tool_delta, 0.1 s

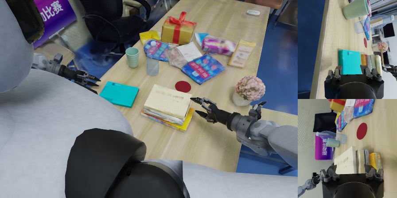R 199 596 422, -57 43 70, 43 88 -19, 82. L -276 659 613, 90 44 -2, 43 -89 -18, 56. Camera 719, 0 79 61, 100 0 0

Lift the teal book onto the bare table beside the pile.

R501499500500500500499 L498498500500500500500
